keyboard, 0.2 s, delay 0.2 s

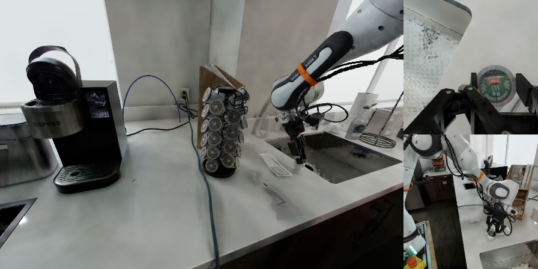R 436 347 549, 32 88 -35, -70 -3 -71, 49. Camera 412, 2 41 91, 100 -4 0

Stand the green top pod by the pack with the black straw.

> x40
